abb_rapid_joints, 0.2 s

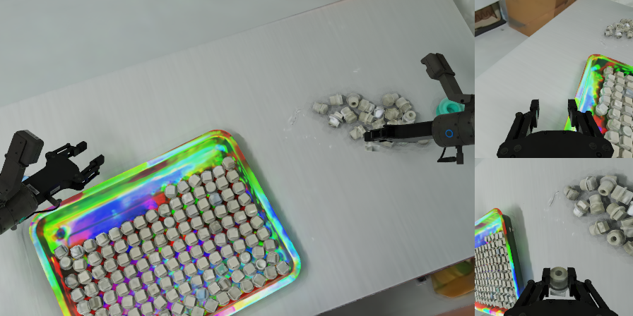R joints 68 61 -92 -70 110 47 16, 490 -296 128, 31 59 -75, 5 -79 -61, 22. L joints -50 61 82 -72 -70 -9 -33, 537 235 148, 58 -71 -40, -75 -66 9, 38. Camera 108 33 1162, 35 -6 -94, -17 -99 0
T_ROB_R: MoveAbsJ [68.1,61.1,-91.8,-69.7,110.4,47.3,16.3], vmax, fine, tool0;
T_ROB_R: g_MoveTo 22.4;
T_ROB_L: MoveAbsJ [-49.7,61.5,81.6,-72.0,-70.4,-9.4,-33.4], vmax, fine, tool0;
T_ROB_L: g_MoveTo 38.1;

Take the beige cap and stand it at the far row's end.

T_ROB_R: MoveAbsJ [64.0,63.1,-90.1,-74.6,120.8,40.6,11.6], vmax, fine, tool0;
T_ROB_R: g_MoveTo 0.0;
T_ROB_L: MoveAbsJ [-51.1,58.9,81.6,-71.7,-69.6,-8.1,-35.0], vmax, fine, tool0;
T_ROB_L: g_MoveTo 37.4;
